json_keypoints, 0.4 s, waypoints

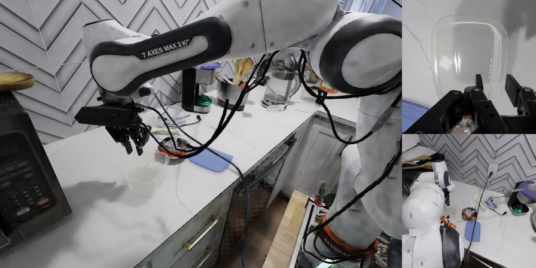R 590 239 120, -11 -5 -99, 92 37 -12, 34. Camera 163 511 504, 47 -69 -55, -80 -60 7
{"arm": {"points": [603.6, 245.3, 239.4, 565.6, 228.9, 123.5, 615.2, 249.1, 117.0]}}

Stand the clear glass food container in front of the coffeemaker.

{"arm": {"points": [617.5, 248.3, 175.9, 579.0, 232.8, 60.2, 628.2, 252.1, 53.5]}}
